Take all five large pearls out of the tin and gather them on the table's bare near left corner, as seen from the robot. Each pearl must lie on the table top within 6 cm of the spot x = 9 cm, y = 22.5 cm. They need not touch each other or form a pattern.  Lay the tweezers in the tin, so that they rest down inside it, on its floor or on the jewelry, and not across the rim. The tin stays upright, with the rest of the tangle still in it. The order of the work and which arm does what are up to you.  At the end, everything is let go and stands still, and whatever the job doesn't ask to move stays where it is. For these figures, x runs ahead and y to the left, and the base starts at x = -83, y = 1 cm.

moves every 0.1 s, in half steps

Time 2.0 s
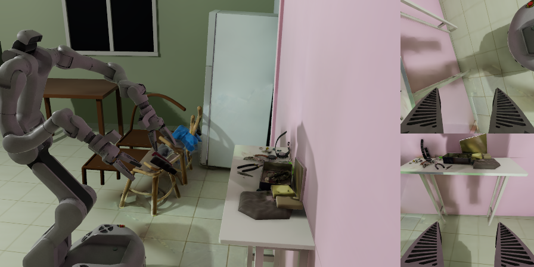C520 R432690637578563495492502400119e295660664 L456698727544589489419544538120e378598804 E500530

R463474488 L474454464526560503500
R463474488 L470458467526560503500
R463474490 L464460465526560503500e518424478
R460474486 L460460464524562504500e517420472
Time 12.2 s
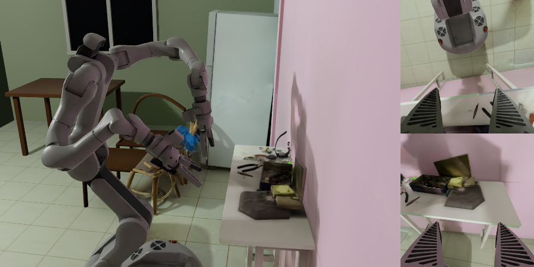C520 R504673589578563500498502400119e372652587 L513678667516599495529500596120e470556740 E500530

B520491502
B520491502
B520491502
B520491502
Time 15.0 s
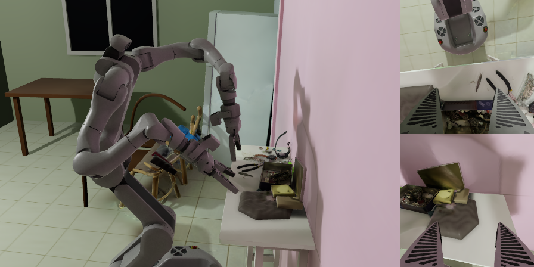C520 R537673577578563502500502400119e405652572 L545678655516599495527500596120e500556727 E500530

B520491502
B520491502
B520491502
B520491502
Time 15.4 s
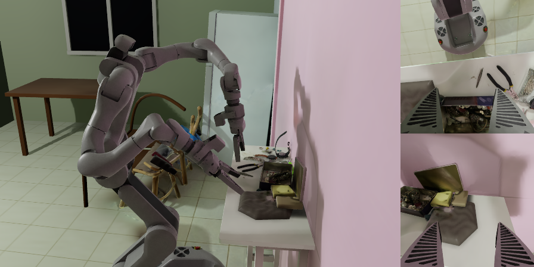C520 R541673576578563502501502400119e410652570 L549678653516599495526500596120e504556725 E500530

B520491502
B520491502
B520491502
B520491502
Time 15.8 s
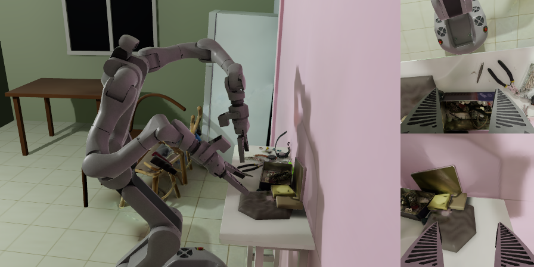C520 R547673574578563502501502400119e415652568 L554678651516599496526500597120e509556723 E500530

B520491502
B520491502
B520492502
B520492502
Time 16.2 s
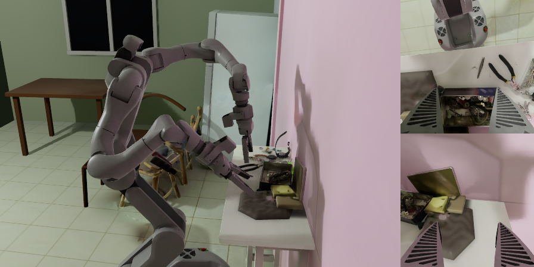C520 R551673572578563502501502400119e419652566 L558678650516599496526500597120e513556722 E500530

B520491502
B520491501
B520491502
B520491502
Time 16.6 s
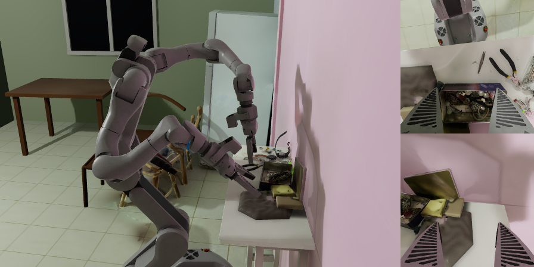C520 R557673571578563502502502400119e425652564 L563678648516599496525500597120e518556720 E500530

B520491502
B520491502
B520491502
B520491502
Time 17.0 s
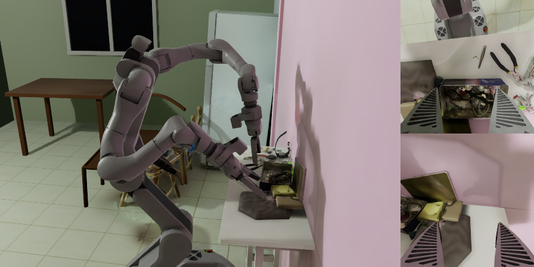C520 R561673569578563503502502400119e430652562 L568678647516599496525500597120e522556718 E500530

B520491502
B520491502
B520491502
B520491502
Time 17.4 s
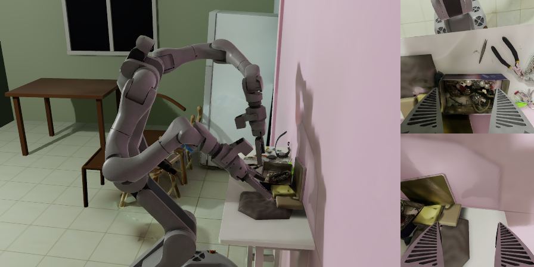C520 R566673567578563503502502400119e434652560 L572678645516599496525500597120e527556716 E500530

B520491502
B520491502
B520491502
B520491502
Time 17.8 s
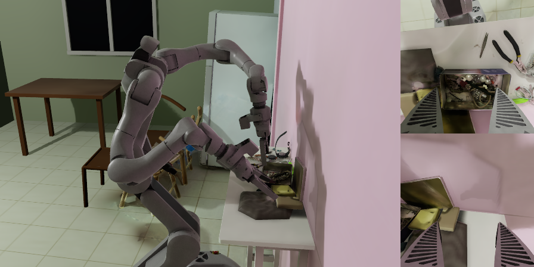C520 R570673566578563503502502400119e439652558 L576678644516599496525500597120e530556715 E500530

B520491501
B520491501
B516493501
B511495501
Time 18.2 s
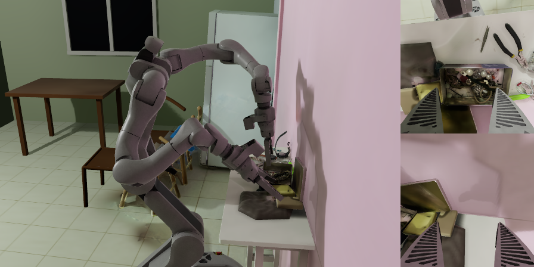C520 R575673564578563503503502400119e443652556 L581678642516599496524500597120e535556713 E500530

B507497501
hold
hold
hold
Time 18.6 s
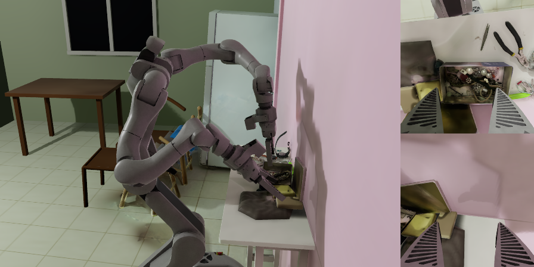C520 R577673564578563503503502400119e445652556 L582678642516599496524500597120e536556713 E500530

hold
hold
L510510486492500500482
L522520474484500502482
L532534462476500506462
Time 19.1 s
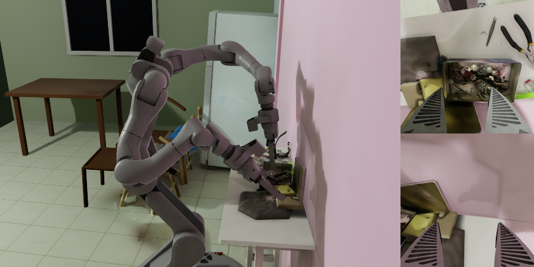C520 R577673564578563503503502400119e445652556 L585679639516598490524506597100e537558713 E500530

L538544452470500508470
L538548450470500508460
L536550450470500508472
L526542458476500506470
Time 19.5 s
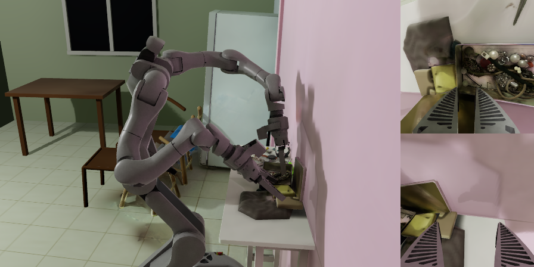C520 R577673564578563503503502400119e445652556 L595688626512594467523530593032e539568712 E500530

L518536470482500506485
L506520484490502504494
L498510498
L496502498
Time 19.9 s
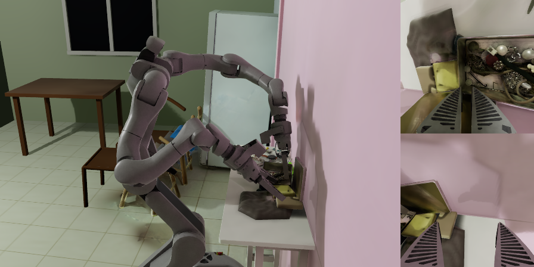C520 R577673564578563503503502400119e445652556 L597691624511592461523536590021e540572711 E500530

L496502498
L496502500
L496502500
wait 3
L500518496
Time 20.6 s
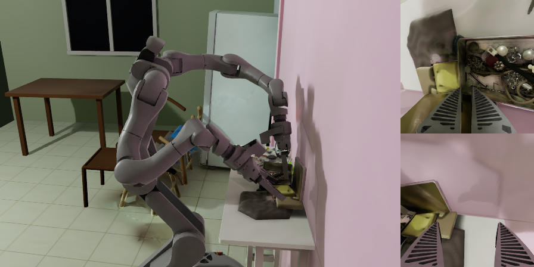C520 R577673564578563503503502400119e445652556 L596691623510591461523536590021e540573710 E500530

L500536490
L500544488
L502542488
L504534492
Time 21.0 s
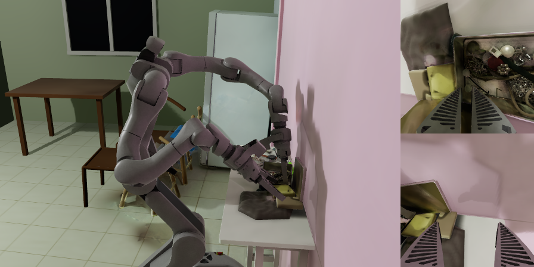C520 R577673564578563503503502400119e445652556 L596699621510592461524536590021e540577707 E500530

L502526496
L504522498
L504520500
L504512500
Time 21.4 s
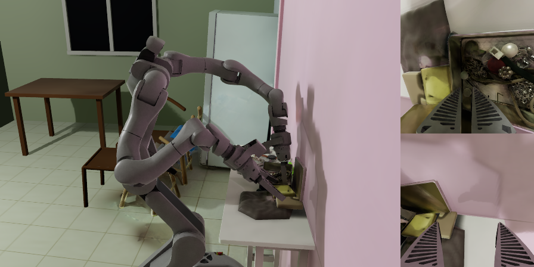C520 R577673564578563503503502400119e445652556 L596703621510591461524536590021e540579705 E500530

L504506500
L504504502502498500495
L502504502502498500495
L500504502502498500492
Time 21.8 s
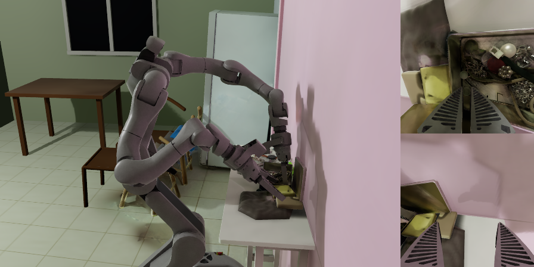C520 R577673564578563503503502400119e445652556 L597703621510592461524536590016e540579705 E500530

L500504502500498500493
L500504502500500500494
L500502502500500500495
L500502504502500500495
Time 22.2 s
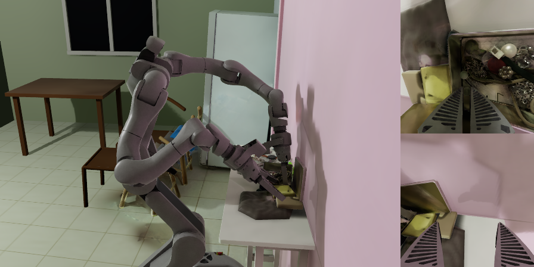C520 R577673564578563503503502400119e445652556 L597703620510591461523536590015e540579705 E500530

L500502504502500500506
L500502504
L500502504
L500502504
L500502504
L500502504
L500502504
L500502504
L500502504
L500502504
L500502504
L498502504
L498502504
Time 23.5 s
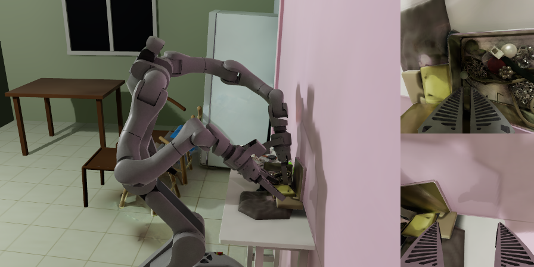C520 R577673564578563503503502400119e445652556 L597703620510591461523536590015e540579705 E500530

L498482510
L496462514
L498430522
L498410530
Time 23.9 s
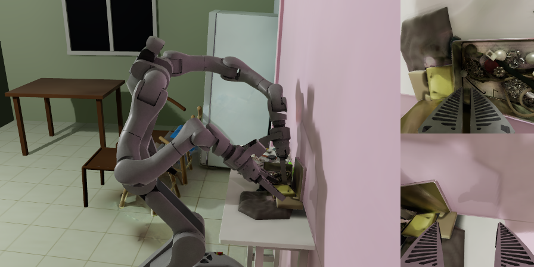C520 R577673564578563503503502400119e445652556 L595695624510592462523535591015e539575710 E500530

L494422566502498500500
L490440594506496502500
L485466614510494504500
L483482616512494504500
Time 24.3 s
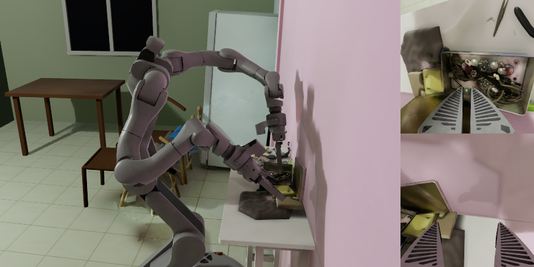C520 R577673564578563503503502400119e445652556 L592687640509594466521532593015e536567722 E500530

L481490618512492504500e470492568
L481490616512492504500e468496566
L477496616510494506500
L477496616510494506500
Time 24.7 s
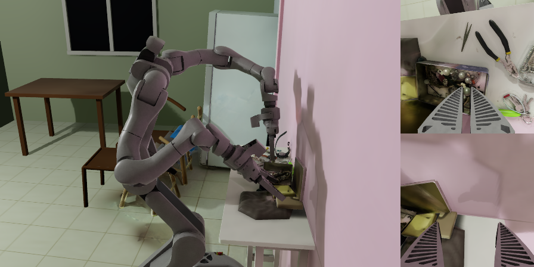C520 R577673564578563503503502400119e445652556 L587686667506597476515523596015e529566736 E500530

L481492618512494504500
L481492616512494502500
L481492616512494502500
L481492620512494504500
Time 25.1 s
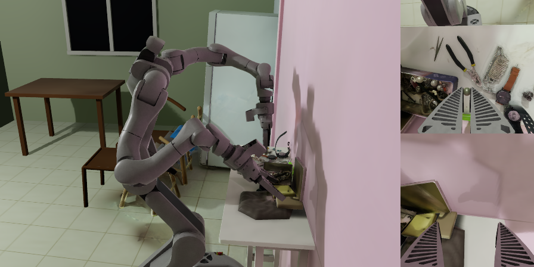C520 R577673564578563503503502400119e445652556 L582687690504599485510515598015e523564744 E500530

L483492618512494504500
L485492620514492502500e464502538
L483496618512492502500e464506536
L477504614512494504500
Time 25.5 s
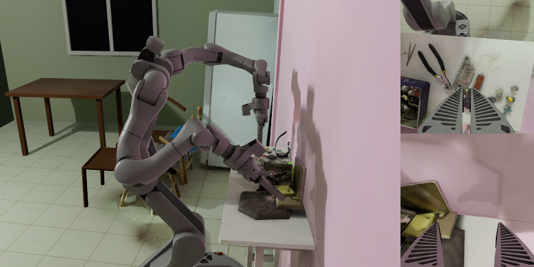C520 R577673564578563503503502400119e445652556 L579686714502600494505506600014e516564751 E500530

L479510606512494504500
L486512596510494502500
L488522580506496502500
L486532566
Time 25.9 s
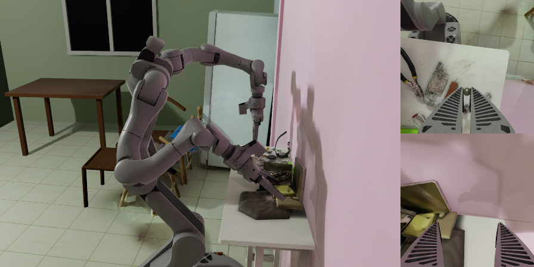C520 R577673564578563503503502400119e445652556 L576690732501600500502500600014e513566754 E500530

L488540546
L488546530
L492542514
L498536504
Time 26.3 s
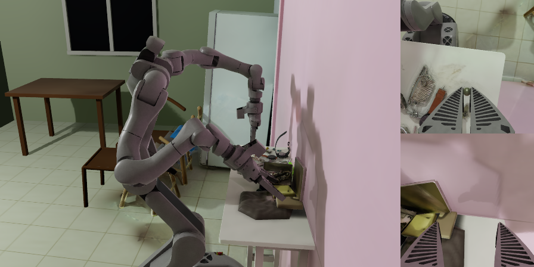C520 R577673564578563503503502400119e445652556 L574699738500600500503500600014e512570756 E500530

L504526500
L506518498
L506508498e506494494
L506500496e506490494
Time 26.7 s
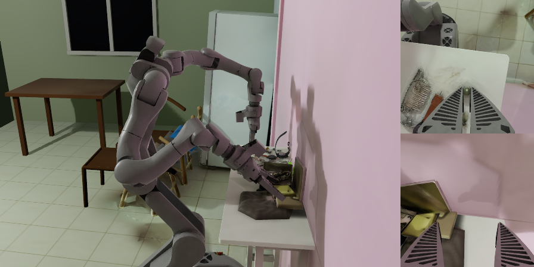C520 R577673564578563503503502400119e445652556 L572703738498600500502500600014e513571755 E500530

L500500500500500500500 B500500500
L500500500
hold
hold
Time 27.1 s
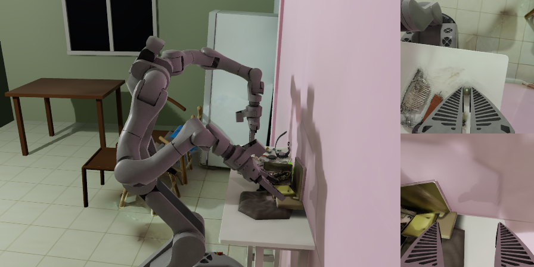C520 R577673564578563503503502400119e445652556 L572703738498600500502500600014e514570755 E500530

L502498500500500500516
L502498500500500500516
L502498498500500500510
L502498498
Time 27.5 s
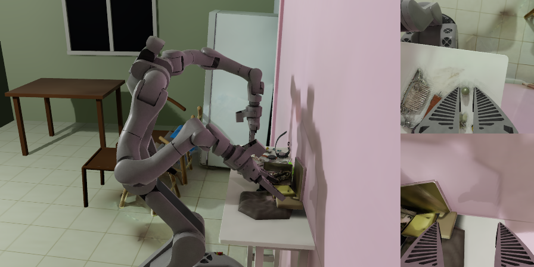C520 R577673564578563503503502400119e445652556 L572703738498600500502500600029e514570754 E500530

hold
hold
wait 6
L500478500
L500458500
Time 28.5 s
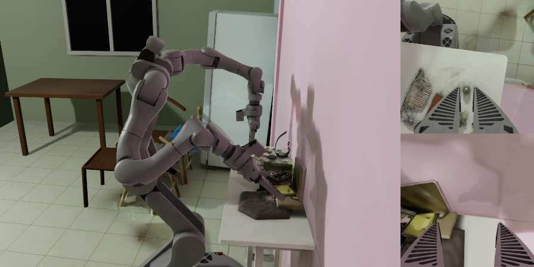C520 R577673564578563503503502400119e445652556 L572701738498600500502500600029e513569755 E500530

L502434484
L504418466
L510430436500506496500
L514448414500510496500
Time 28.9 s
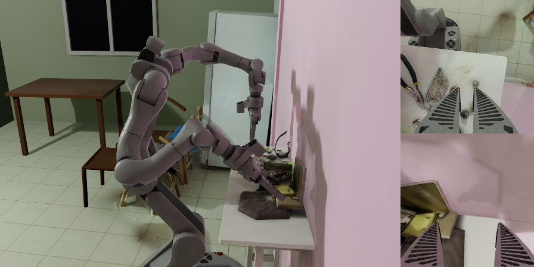C520 R577673564578563503503502400119e445652556 L572687729498600500504500600029e513563754 E500530

L515474396500512498500
L515488394502512498500
L511498390502512498500
L513500390500512498500
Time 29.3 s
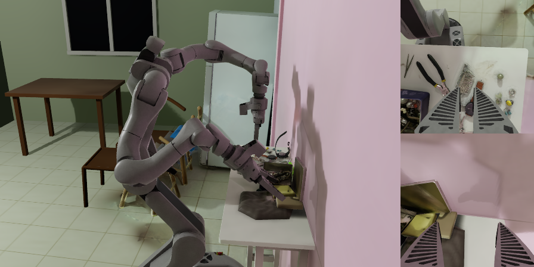C520 R577673564578563503503502400119e445652556 L574685710498600501511499599029e519560748 E500530

L511502390500512498500
L509502390500512498500
L507504388500512500500
L507504388500512500500
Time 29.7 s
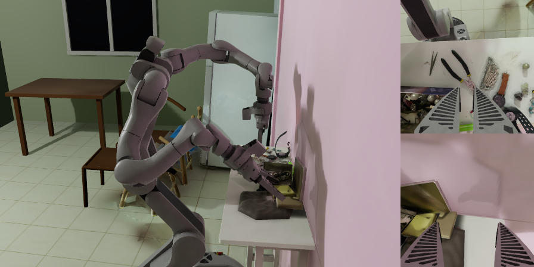C520 R577673564578563503503502400119e445652556 L576684685499600500521500598029e528559735 E500530

L509504388500510498500
L507504388500510498500
L507506388500512500500e534494408
L507506388500512500500e531494400
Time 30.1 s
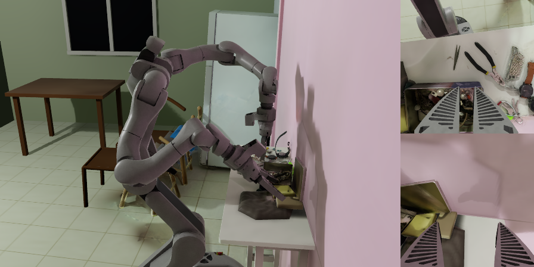C520 R577673564578563503503502400119e445652556 L577685664499600501528500596029e535559719 E500530

L511506392500510498500
L509510396500510498500
L502524424
L496532450
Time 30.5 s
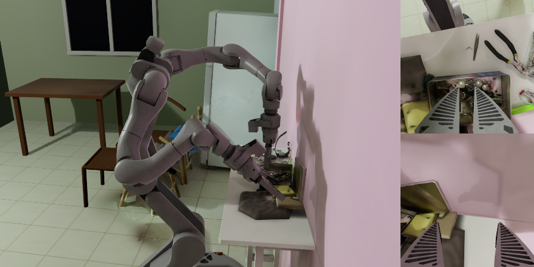C520 R577673564578563503503502400119e445652556 L579687647500600501533499594029e539561703 E500530

L496522476
L500510490
L504504496
L504502498
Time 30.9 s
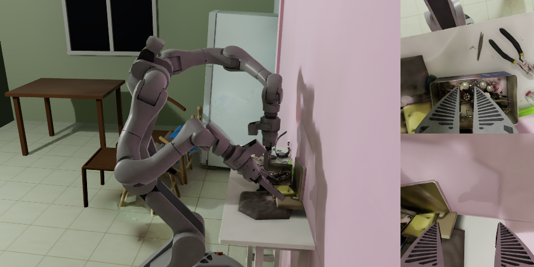C520 R577673564578563503503502400119e445652556 L578689645500600501533499594029e539563701 E500530

hold
hold
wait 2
L500520496
L502538494
